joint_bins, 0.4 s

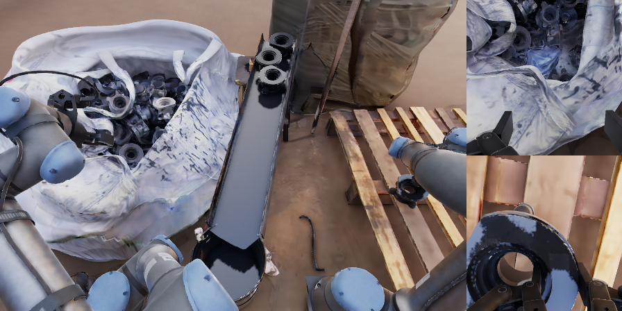R joints -123 -111 -106 -48 85 -44, 404 -799 267, 3 -13 -99, 16 -98 14, 36. L joints -45 -53 -111 -83 71 41, 372 406 608, 48 2 -88, 1 -100 -2, 88. Camera -123 -14 1148, 63 0 -78, -2 -100 -2

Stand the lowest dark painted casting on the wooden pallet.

127 125 129 129 128 127 1 128 128 128 128 128 128 255
